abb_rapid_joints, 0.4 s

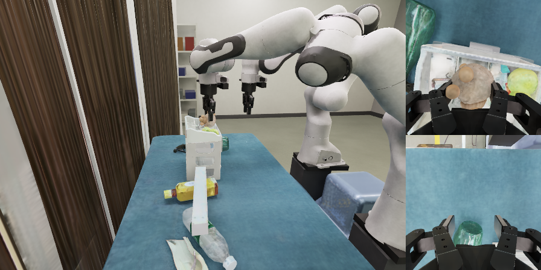R joints -2 -33 -21 -157 -14 125 118, 326 -390 249, 0 0 -100, -7 100 0, 55. L joints -4 44 -53 -76 35 103 64, 543 -212 264, -1 0 -100, -24 97 0, 46. Camera 582 743 521, -1 -94 -34, -100 1 -1
T_ROB_R: MoveAbsJ [-2.3,-32.9,-21.0,-157.0,-13.7,125.1,118.4], vmax, fine, tool0;
T_ROB_R: g_MoveTo 54.8;
T_ROB_L: MoveAbsJ [-4.4,44.4,-53.4,-75.8,34.6,102.8,63.7], vmax, fine, tool0;
T_ROB_L: g_MoveTo 46.1;

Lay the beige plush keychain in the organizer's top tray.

T_ROB_R: g_MoveTo 55.2;
T_ROB_L: MoveAbsJ [-5.6,44.6,-49.8,-77.6,33.9,106.8,64.1], vmax, fine, tool0;
T_ROB_L: g_MoveTo 6.1;
